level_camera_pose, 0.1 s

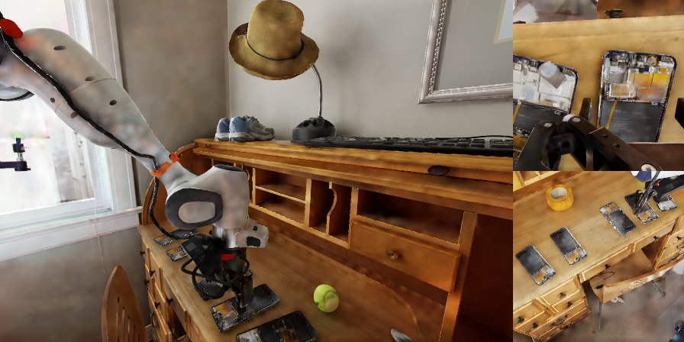R -61 421 456, 0 100 -1, -59 1 80, 78. Camera 638, 0 19 98, 100 0 0
R485605364500600499441501580078

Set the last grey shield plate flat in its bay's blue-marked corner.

R488604356500600500413500550077
